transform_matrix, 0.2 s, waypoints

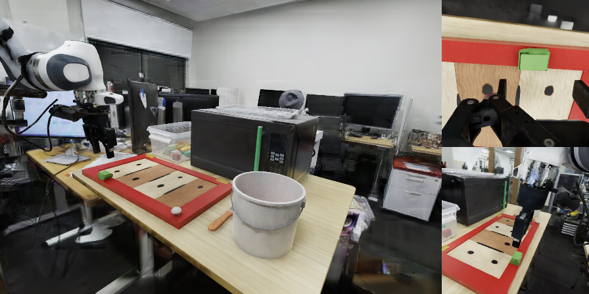R 438 153 110, 10 0 -99, -4 100 0, 74. Camera 74 -554 354, 81 52 -27, 55 -83 5
matrix: -0.994 -0.039 0.105 0.438 -0.039 0.999 0.001 0.153 -0.104 -0.003 -0.995 0.110; gripper: 0.074

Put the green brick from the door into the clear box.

matrix: -0.994 -0.039 0.099 0.438 -0.040 0.999 0.001 0.153 -0.099 -0.003 -0.995 0.107; gripper: 0.075
